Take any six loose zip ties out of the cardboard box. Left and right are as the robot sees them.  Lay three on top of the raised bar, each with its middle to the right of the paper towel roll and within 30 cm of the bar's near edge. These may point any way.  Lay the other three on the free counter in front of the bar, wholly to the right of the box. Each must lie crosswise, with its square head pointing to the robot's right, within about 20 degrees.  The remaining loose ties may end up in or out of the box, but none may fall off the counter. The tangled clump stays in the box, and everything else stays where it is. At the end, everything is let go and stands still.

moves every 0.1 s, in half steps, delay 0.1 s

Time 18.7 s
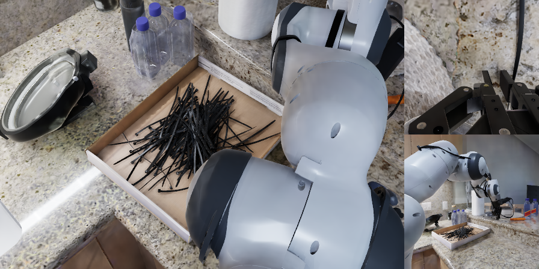C555 R578681411514598515435521427018e521596292

R497498498
R498500496
R498500496
R499500494
R499500494
R498500496
R496500495
R496500495
R496500495
R496500495
R496500495
R496500495
R496500495
R498500496
R498498496
R498498496
R498498496
R498498496
R498498496
R499496497
R498496499
hold
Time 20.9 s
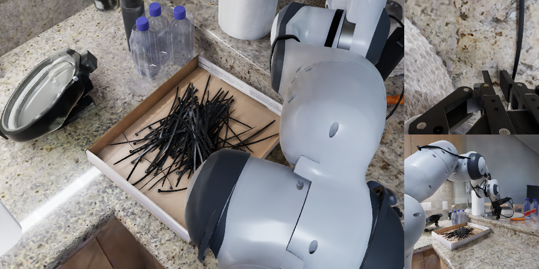C555 R578681411515598515435521427018e521596292

hold
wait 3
R500482500
R497464501
R476450501
R455446504501502503500
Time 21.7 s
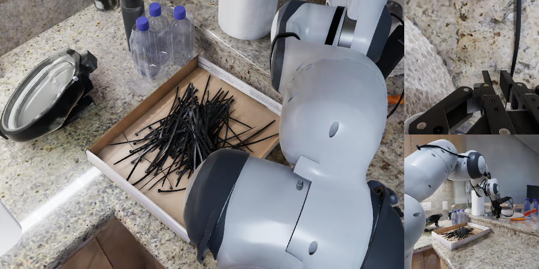C555 R577679410515598515435521427018e520595291

R428462504500502504500
R410480503497504505500
R402496501497506505500
R400504500497508505500
R402506496497508505500
